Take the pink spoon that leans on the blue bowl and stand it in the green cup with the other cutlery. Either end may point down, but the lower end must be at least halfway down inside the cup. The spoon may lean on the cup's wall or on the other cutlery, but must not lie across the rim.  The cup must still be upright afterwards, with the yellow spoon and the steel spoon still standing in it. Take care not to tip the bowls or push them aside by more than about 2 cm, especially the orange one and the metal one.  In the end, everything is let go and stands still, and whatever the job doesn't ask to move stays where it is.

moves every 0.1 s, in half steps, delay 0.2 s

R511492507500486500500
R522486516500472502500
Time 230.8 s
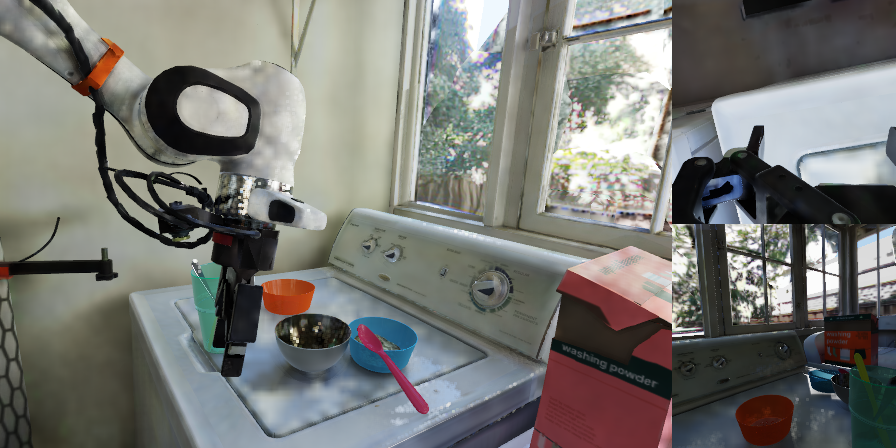C510 R470566353489598482462513592084e381456310

R535476525500458502500
R545472530500450502500
R549468531498446502500
R549468530496444502500
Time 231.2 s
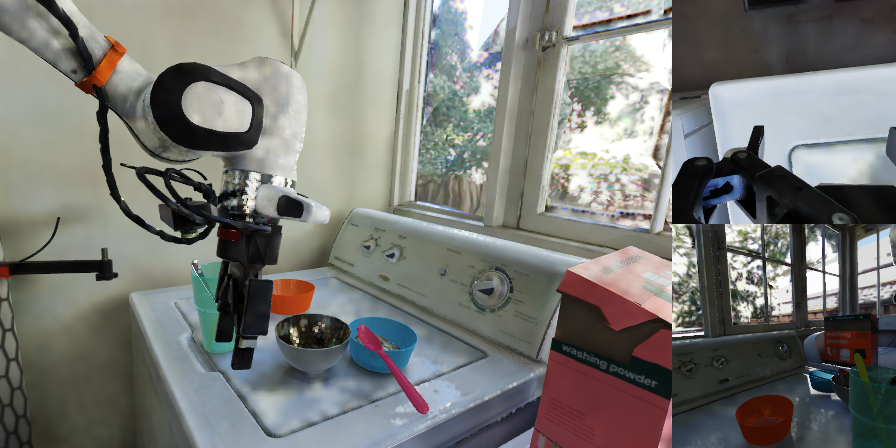C510 R473564356492598482449511585084e382456311

R549468528496444504500
R549468528496444504500
R549470528494444505500
R549472528494444505500
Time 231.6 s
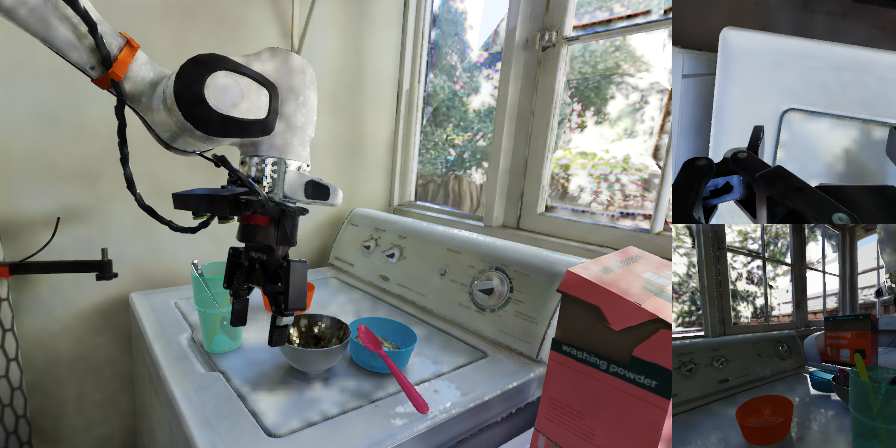C510 R480560361497598482428510569084e385456313

R549474528493444507500
R551478529493442507500
R553480529493442507500
R553484531490444505500
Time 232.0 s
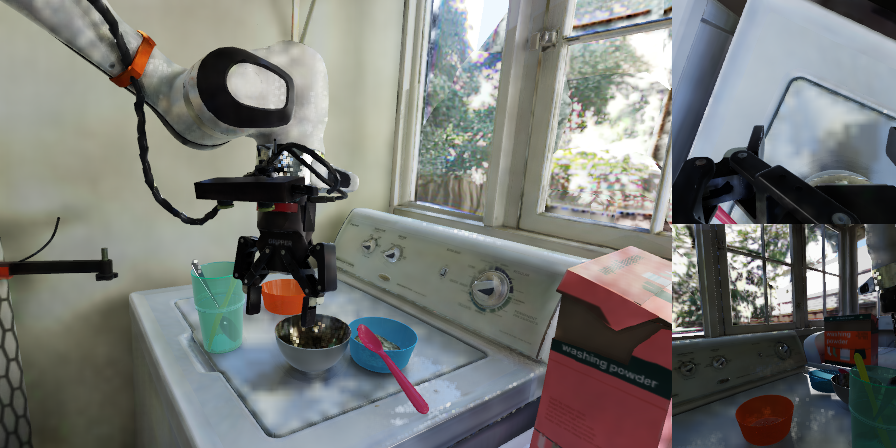C510 R486557366501598481412510547084e389457316

R553488531490444505500
R555490533490444505500
R556494535490444505500
R558498537488444505500
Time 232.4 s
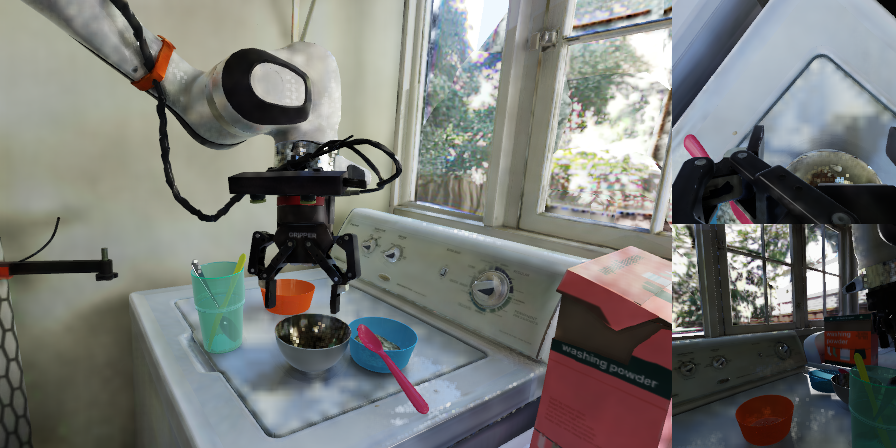C510 R493556370504598480403509521084e394458319

R560502539488444505500
R562504540488444505500
R564504540490444505500
R566506540490444503500
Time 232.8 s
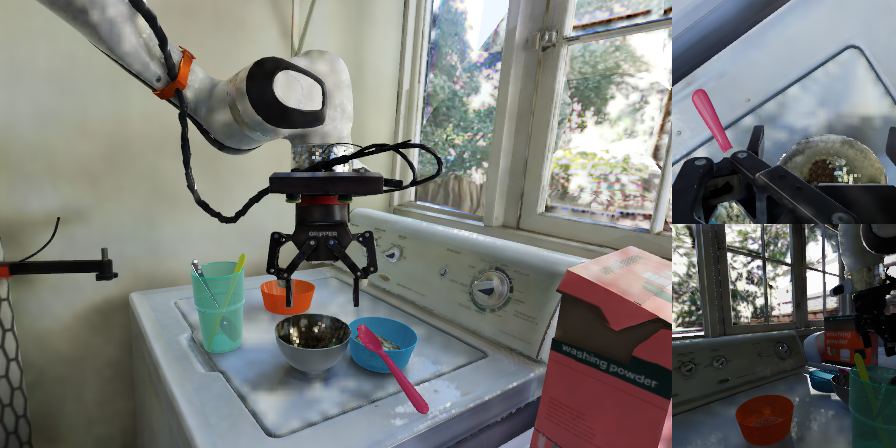C510 R500557375508597478400507494084e400460323

R566506542490444503500
R566506542492444501500
R552502535494458501500
R549502531494462501500
